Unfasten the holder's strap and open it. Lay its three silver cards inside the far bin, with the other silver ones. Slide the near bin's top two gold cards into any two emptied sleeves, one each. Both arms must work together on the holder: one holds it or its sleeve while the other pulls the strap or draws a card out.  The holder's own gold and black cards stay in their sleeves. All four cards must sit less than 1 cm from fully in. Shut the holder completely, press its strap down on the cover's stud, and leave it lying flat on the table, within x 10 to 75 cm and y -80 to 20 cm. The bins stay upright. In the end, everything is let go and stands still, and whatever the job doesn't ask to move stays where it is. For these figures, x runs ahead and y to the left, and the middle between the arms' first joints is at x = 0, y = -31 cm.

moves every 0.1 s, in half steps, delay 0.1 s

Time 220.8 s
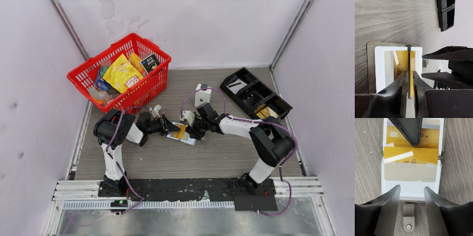C561 R510733356436574520527497596040 L495732365585531543539409489007

R505508491 L505502496
R505508491 L509504495
R505508491 L510502497
R505508491 L515504496
R505508491 L516508495
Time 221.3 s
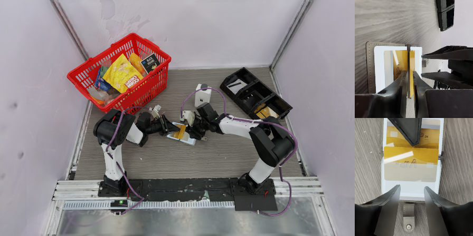C561 R510733356436574520527497596040 L495732365585530544539409488007

R505508491 L516508495
R505508491 L512510496
R505508491 L507508499496496501492
R505508491 L504508502496496501492
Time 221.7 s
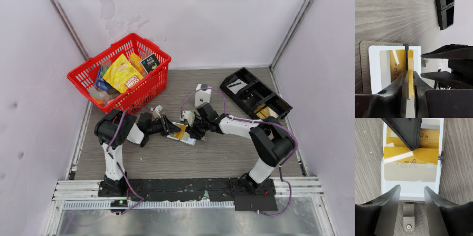C561 R510733356436574520527497596040 L497732364585530543539409487005

R505508491 L506508501
R505508491 L506508501496496501500
R505508491 L506506501
R505508491 L503504500
